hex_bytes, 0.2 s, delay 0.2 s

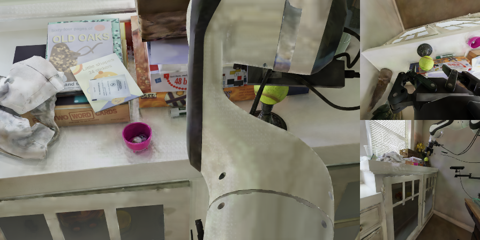R 168 600 646, 6 95 31, -100 3 7, 88. Camera 770, 0 74 67, 100 0 0

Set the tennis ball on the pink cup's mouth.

8048008067F48007FD000
